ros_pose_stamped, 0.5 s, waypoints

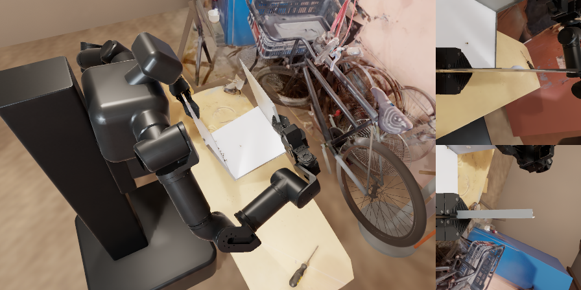R 462 -112 304, 13 98 -17, 92 -6 38, 3. L 229 131 192, 18 -82 -55, -92 5 -38, 3. Camera -76 -739 1114, 27 58 -77, 91 -42 0
right_pose: {position: {x: 0.4625, y: -0.1123, z: 0.3038}, orientation: {x: -0.466, y: -0.608, z: -0.558, w: 0.320}}
right_gripper: {position: 0.0028}
left_pose: {position: {x: 0.2288, y: 0.1313, z: 0.1916}, orientation: {x: 0.537, y: -0.697, z: 0.429, w: 0.204}}
left_gripper: {position: 0.0029}

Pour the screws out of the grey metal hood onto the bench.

right_pose: {position: {x: 0.4589, y: -0.1202, z: 0.3173}, orientation: {x: -0.455, y: -0.612, z: -0.573, w: 0.301}}
right_gripper: {position: 0.0000}
left_pose: {position: {x: 0.2350, y: 0.1258, z: 0.1927}, orientation: {x: 0.520, y: -0.703, z: 0.444, w: 0.196}}
left_gripper: {position: 0.0000}
